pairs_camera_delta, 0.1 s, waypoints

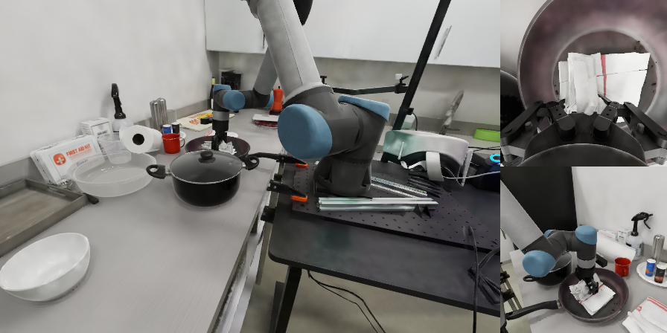R -148 -67 988, -10 94 33, 22 -31 93, 53. Camera 444, 6 -89 -46

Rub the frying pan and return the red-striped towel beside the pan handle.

position x=+3 y=-5 z=+9 rotation rx=+0.0 ry=+0.0 rz=-0.1 grip=-40
